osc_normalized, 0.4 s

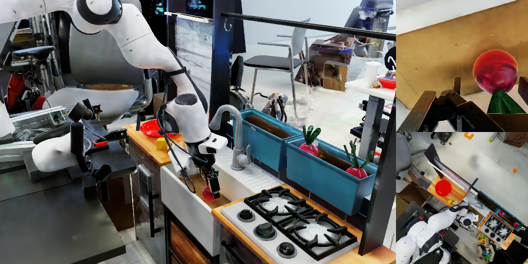R 613 -225 50, 26 -6 -96, 21 98 0, 72. Camera 48 -1166 735, 44 81 -39, 88 -48 0

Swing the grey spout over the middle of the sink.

[-0.006, 0.004, 0.019, -0.002, -0.001, -0.001, -0.63]
